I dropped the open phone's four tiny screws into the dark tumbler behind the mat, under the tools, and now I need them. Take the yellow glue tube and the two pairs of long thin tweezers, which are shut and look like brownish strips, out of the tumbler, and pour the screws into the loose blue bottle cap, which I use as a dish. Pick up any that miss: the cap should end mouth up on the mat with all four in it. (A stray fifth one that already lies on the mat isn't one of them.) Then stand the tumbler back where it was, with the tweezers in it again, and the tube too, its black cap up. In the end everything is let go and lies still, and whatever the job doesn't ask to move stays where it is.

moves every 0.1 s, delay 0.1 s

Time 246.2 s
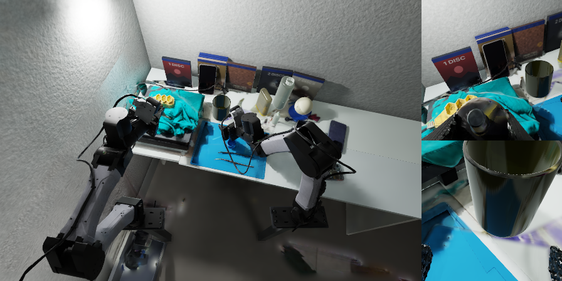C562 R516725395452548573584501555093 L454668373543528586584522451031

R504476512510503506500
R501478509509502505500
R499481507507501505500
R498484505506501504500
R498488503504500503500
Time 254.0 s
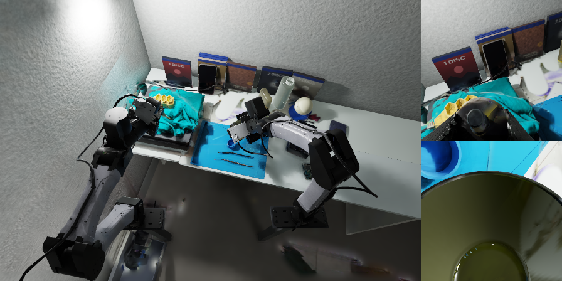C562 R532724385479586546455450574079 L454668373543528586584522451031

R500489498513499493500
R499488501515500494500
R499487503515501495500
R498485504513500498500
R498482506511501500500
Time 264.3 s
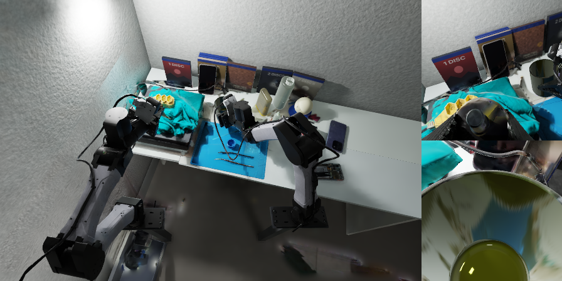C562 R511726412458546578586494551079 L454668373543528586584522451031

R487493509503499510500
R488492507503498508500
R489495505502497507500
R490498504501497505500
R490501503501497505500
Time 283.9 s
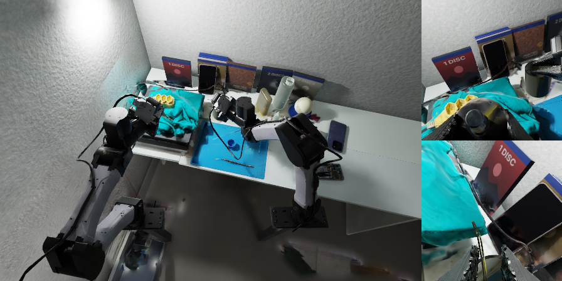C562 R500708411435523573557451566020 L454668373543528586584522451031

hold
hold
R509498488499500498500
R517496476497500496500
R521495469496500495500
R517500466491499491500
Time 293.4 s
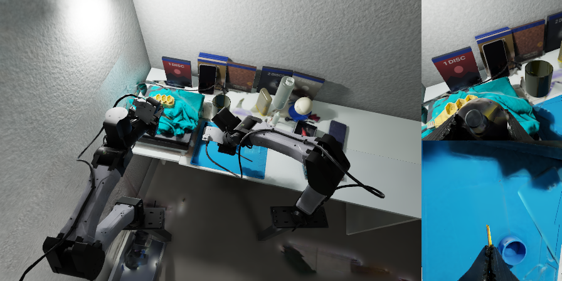C562 R508716362473592530521475595003 L454668373543528586584522451031

R485439525522507527500
R485437525523507527500
R485435525523506528500
R485433525524506529500
R485431525524506529500
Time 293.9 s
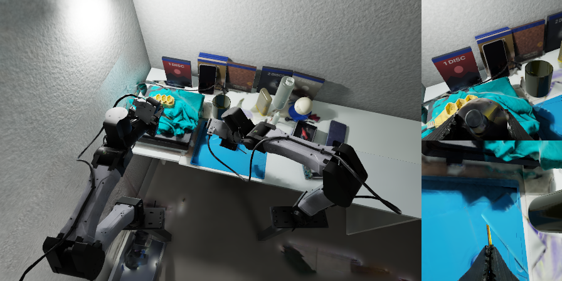C562 R506706368458576549532462586003 L454668373543528586584522451031

R486428524524506530500
R486425524525506530500
R488422523525506531500
R489420523526506531500
R491429517521505526500
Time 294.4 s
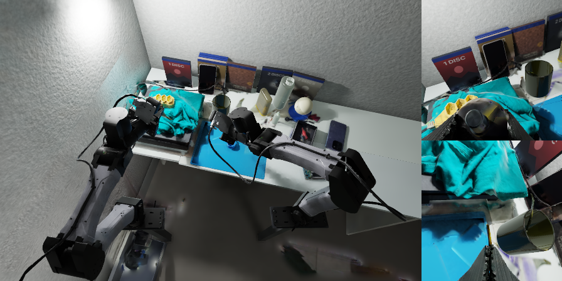C562 R504694376447551567547452574003 L454668373543528586584522451031

R492427515521505526500
R493425515522505528500
R495433511519504524500
R497442507514503520500
R498452504510501516500
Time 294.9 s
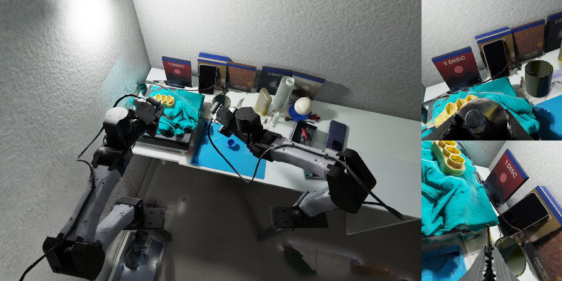C562 R502684381443531576558449564003 L454668373543528586584522451031

R498458502508501513500
R498462500507501512500
R498463499507500511500
R498466499506500510500
R499471498505500508500
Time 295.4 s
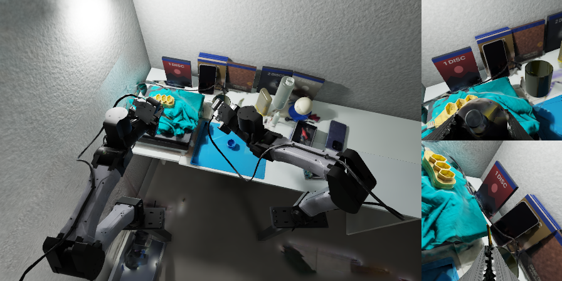C562 R502679382442524578562451561003 L454668373543528586584522451031

R498478498504500505500
R498487499502500503500
R498494500
R499497501
R499497500
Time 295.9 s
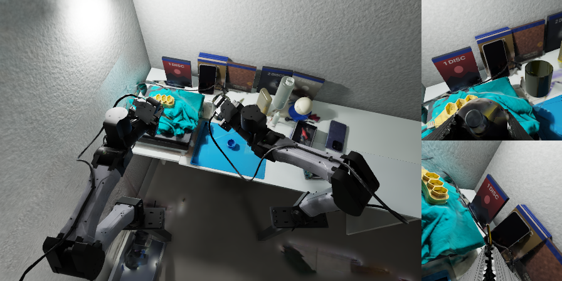C562 R502674382442518579565452559003 L454668373543528586584522451031

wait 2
R499502500
R500503500
R499503499
R500503499
R500503499
R500503500
R500503500
R500503499
R500503499
R500503500
R495497512500496497500
R490491525501493496500
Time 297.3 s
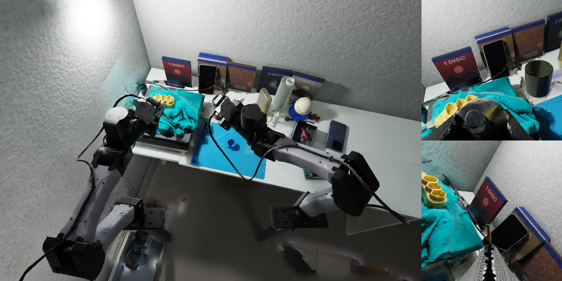C562 R502673383442518579565452559003 L454668373543528586584522451031

R486487532502491496500
R487498539501492494500
R485510539499491492500
R485515538499492491500
R486529533499493491500
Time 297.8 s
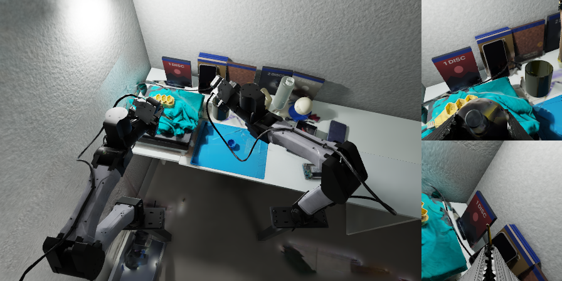C562 R498664396438515577562449560003 L454668373543528586584522451031

R488541527499493490500
R489547522499494490500
R495550517500495493500
R501546512502496497500
R503537508503497499500
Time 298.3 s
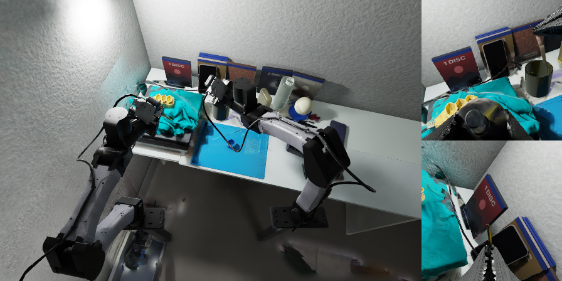C562 R495677405437524573554445564003 L454668373543528586584522451031

R505546506502498499500
R505549506
R506548505
R507544505
R506536505
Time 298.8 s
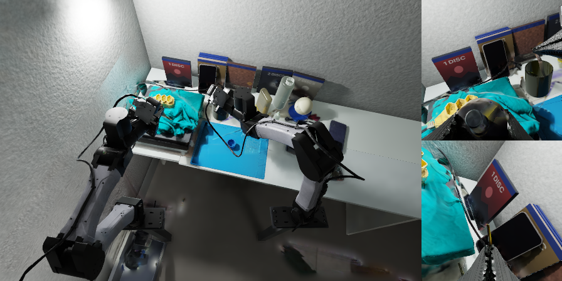C562 R497691406436524573553445564003 L454668373543528586584522451031

R505530504502497500500
R505529503502497500500
R505525501
R505525501
R504525500
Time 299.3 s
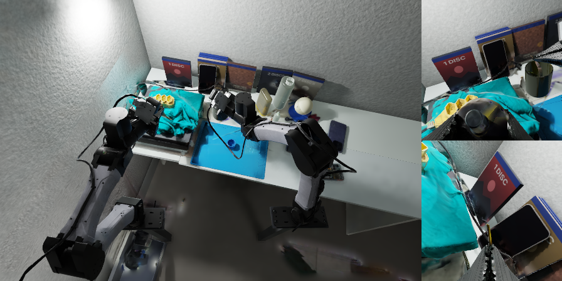C562 R498696407436522573554444563003 L454668373543528586584522451031

R505527501
R506530501
R506531500498499498500
R506528500499499498500
R505525500
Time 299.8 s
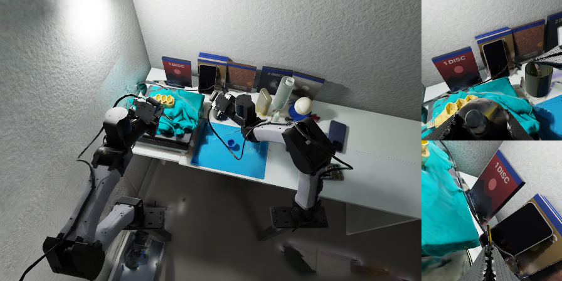C562 R498699408435521573554444563003 L454668373543528586584522451031

R505522500
R505521500499499498500
R505521499498499498500
R505522499498499497500
R504520499498498497500
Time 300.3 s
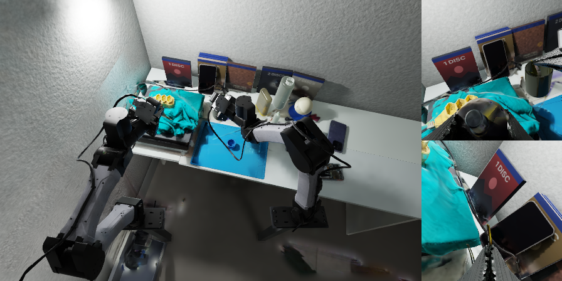C562 R499701408435521574554444563003 L454668373543528586584522451031

R502512499
R501503500
R500503499
R500503499
R500503499
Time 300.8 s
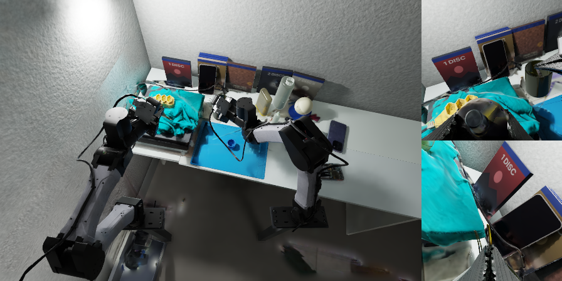C562 R500704408435522572552443564003 L454668373543528586584522451031

R500503500
R500503500
R500503500
R500503500
R500503500
R500503500
R500502500
R501502500
R501502500
R500502500
R500502500
R501502500
R500502500
R500502500
R500502500499501500518
R501502500499501500518
R501500500500501500511
R500495500
